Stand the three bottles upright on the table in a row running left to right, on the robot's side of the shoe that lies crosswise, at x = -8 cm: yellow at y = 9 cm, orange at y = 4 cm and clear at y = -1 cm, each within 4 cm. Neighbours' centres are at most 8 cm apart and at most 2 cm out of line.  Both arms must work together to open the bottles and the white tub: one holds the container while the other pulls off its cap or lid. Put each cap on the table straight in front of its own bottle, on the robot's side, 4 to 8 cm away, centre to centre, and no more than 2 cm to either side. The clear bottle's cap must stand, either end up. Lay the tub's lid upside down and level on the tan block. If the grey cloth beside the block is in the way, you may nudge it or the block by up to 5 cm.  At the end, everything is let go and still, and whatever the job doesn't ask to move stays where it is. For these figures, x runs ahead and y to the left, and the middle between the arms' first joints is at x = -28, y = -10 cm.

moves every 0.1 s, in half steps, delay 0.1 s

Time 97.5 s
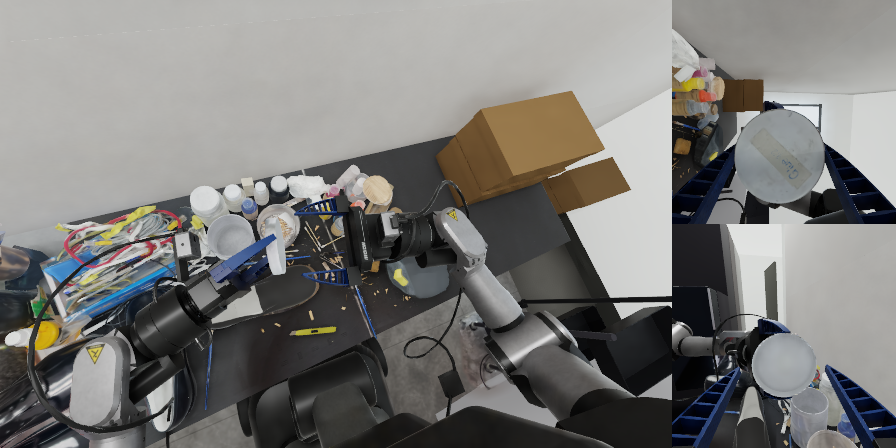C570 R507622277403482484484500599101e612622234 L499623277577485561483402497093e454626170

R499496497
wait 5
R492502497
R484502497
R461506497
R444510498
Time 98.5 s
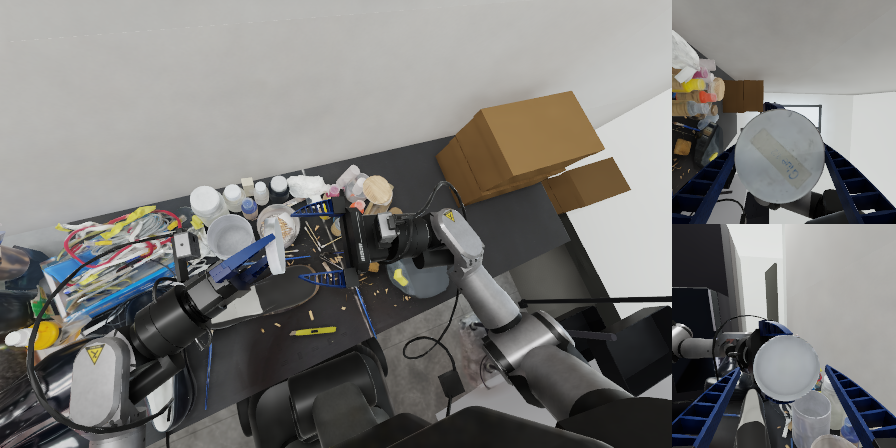C570 R503622277403482484484500599101e610622234 L498623277577485562483402497093e454626170

R449508496
R461506497
R478504501501500498479
R491502501501500498479
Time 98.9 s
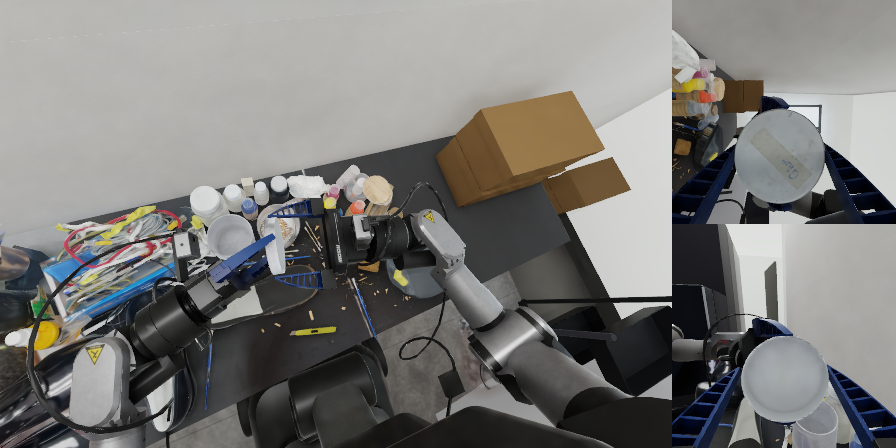C570 R495623276403482484484500599097e605624235 L498623277577485562483402497093e454626170

R498502499501500498487
R498502499500500500487
R499502497502500501487
hold
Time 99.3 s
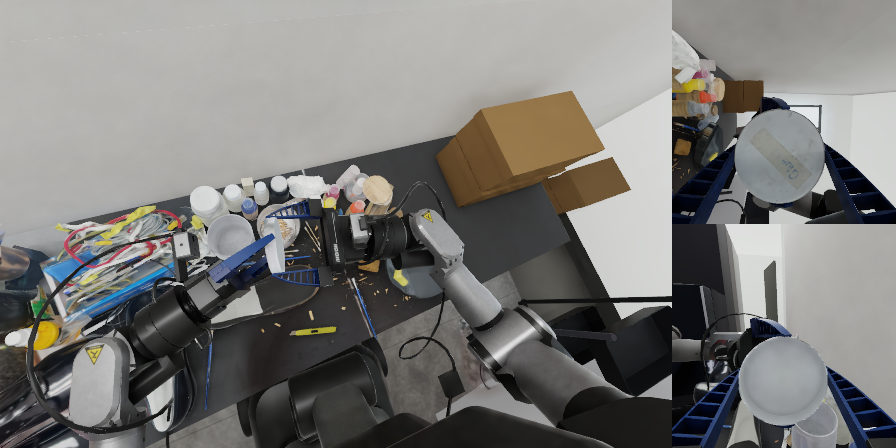C570 R495623276403482484484500599093e604624236 L498623277577485562483402497093e454626170

hold
hold
L500500500500502500514
L500500500498502499509
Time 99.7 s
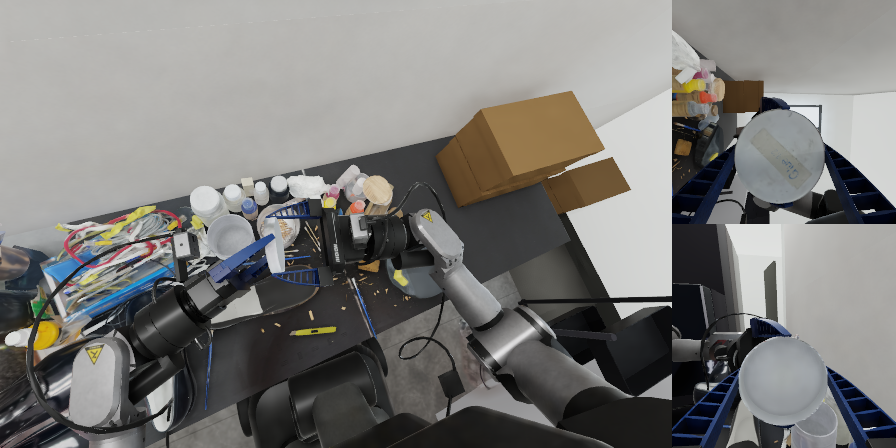C570 R495623276403482484484500599093e605624236 L498624277577485562483402497094e454626170

R520496503 L484504497500500500507
R541492510 L466510493
R565508513499502485490 L463522473501500503500
R578522511501504473490 L472528453502502507500
